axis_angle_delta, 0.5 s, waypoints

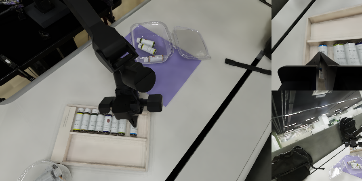R 638 -116 41, 54 -33 -77, -76 -59 -27, 0. Camera 730 -216 544, -30 33 -89, 74 67 0

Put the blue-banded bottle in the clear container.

position: -1.1 0.3 0.4; rotation: 0.10 0.99 -0.07 3.3; gripper: 3.2
